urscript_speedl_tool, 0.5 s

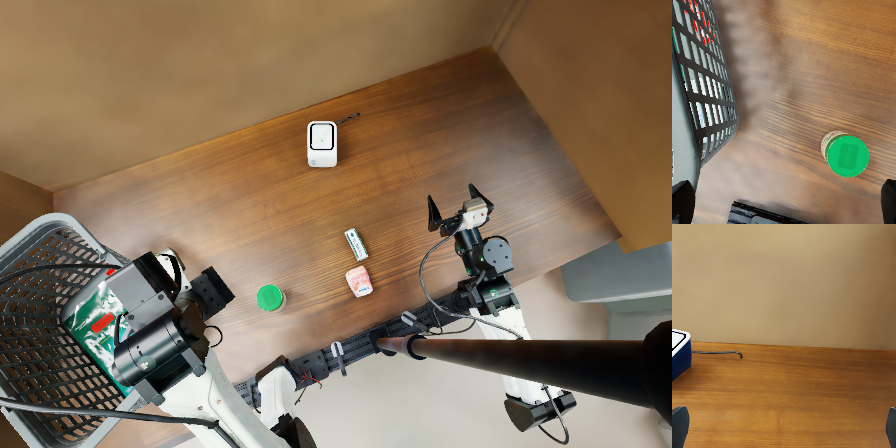R 279 731 321, -24 -2 97, 96 -12 24, 101. L -258 608 63, -29 91 31, 80 6 59, 87. Camera 936, 0 95 32, 100 0 0

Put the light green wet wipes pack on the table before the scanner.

speedl(in_tool([0.000, 0.000, 0.000, 0.00, 0.00, 0.00]), a=5) # right
rq_move(0) # right
speedl(in_tool([0.091, -0.247, 0.002, 0.38, 0.14, -0.14]), a=5) # left
rq_move(36) # left
